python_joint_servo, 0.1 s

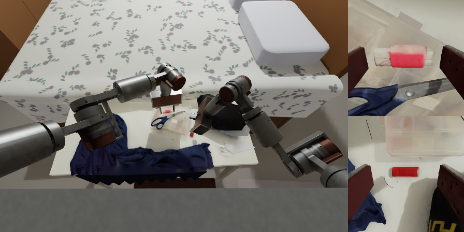R joints 134 -83 -127 -78 41 96 -34, 447 -97 95, 10 29 -95, 96 -30 1, 63. L joints -137 -114 154 -28 -33 74 -62, 562 40 51, 0 0 -100, 18 -98 -1, 66. Torso joints 112. Base. Head 0 60. Camera 66 0 827, 51 0 -86, 0 -100 0
right.servo_j([2.341, -1.455, -2.218, -1.368, 0.722, 1.670, -0.585])
right.gripper.move(0.063)
left.servo_j([-2.385, -1.996, 2.689, -0.497, -0.583, 1.295, -1.079])
left.gripper.move(0.066)
torso.move(0.112)
base.move(0.000, 0.000, 0.000)
head.move(0.000, 1.049)

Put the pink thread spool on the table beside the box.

right.gripper.move(0.062)
left.servo_j([-2.389, -1.996, 2.708, -0.485, -0.602, 1.283, -1.078])
head.move(0.000, 1.047)
